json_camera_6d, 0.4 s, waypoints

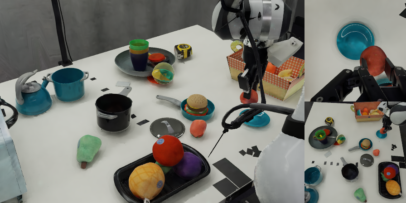R 301 -27 1060, 5 82 57, -67 45 -59, 33. Camera 698, 0 -82 -57
{"arm": {"position": [0.301, -0.027, 1.060], "rotation": [0.737, 0.355, -0.575, -0.674, 0.448, -0.587], "gripper": 0.033}}

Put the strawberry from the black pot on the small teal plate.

{"arm": {"position": [0.333, -0.008, 1.093], "rotation": [0.768, 0.360, -0.530, -0.641, 0.436, -0.632], "gripper": 0.001}}
